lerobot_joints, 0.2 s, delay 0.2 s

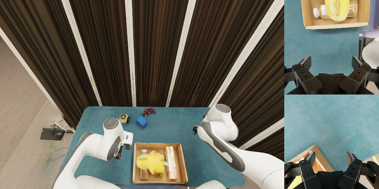R joints 30 -38 -43 -150 -28 118 -9, 364 -350 273, 0 0 -100, -47 -88 0, 66. L joints -11 -60 -3 -170 -3 111 33, 240 186 273, 1 -2 -100, -100 0 -1, 85. Camera -52 29 1120, 68 5 -73, 7 -100 0
{"right_j1.pos": 29.6, "right_j2.pos": -38.0, "right_j3.pos": -42.6, "right_j4.pos": -150.3, "right_j5.pos": -27.9, "right_j6.pos": 117.7, "right_j7.pos": -9.5, "right_grip.pos": 77, "left_j1.pos": -11.3, "left_j2.pos": -59.6, "left_j3.pos": -2.7, "left_j4.pos": -170.2, "left_j5.pos": -3.3, "left_j6.pos": 111.3, "left_j7.pos": 33.4, "left_grip.pos": 100}

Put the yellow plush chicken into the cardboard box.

{"right_j1.pos": 29.6, "right_j2.pos": -38.0, "right_j3.pos": -42.6, "right_j4.pos": -150.3, "right_j5.pos": -27.9, "right_j6.pos": 117.7, "right_j7.pos": -9.5, "right_grip.pos": 78, "left_j1.pos": -9.4, "left_j2.pos": -59.3, "left_j3.pos": -1.4, "left_j4.pos": -168.2, "left_j5.pos": -1.2, "left_j6.pos": 108.8, "left_j7.pos": 34.9, "left_grip.pos": 100}
